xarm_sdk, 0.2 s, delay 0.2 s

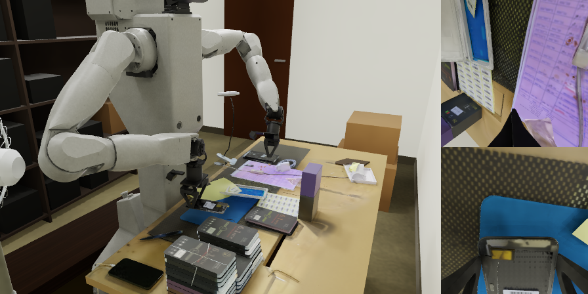R 251 -118 64, -1 -1 -100, -25 97 -1, 70. L 324 332 113, 19 -59 -79, -25 74 -62, 0. Camera 958 -983 679, -53 77 -34, 82 57 0
right.set_servo_cartesian([250.9, -118.3, 63.9, -179.5, -0.5, -165.3])
right.set_gripper_position(658)
left.set_servo_cartesian([323.6, 331.9, 113.1, -141.7, -0.5, -161.5])
left.set_gripper_position(0)

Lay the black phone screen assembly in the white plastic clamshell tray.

right.set_servo_cartesian([260.5, -62.0, 85.4, -180.2, 0.2, -164.2])
right.set_gripper_position(594)
left.set_servo_cartesian([323.8, 331.9, 113.3, -141.8, -0.4, -161.5])
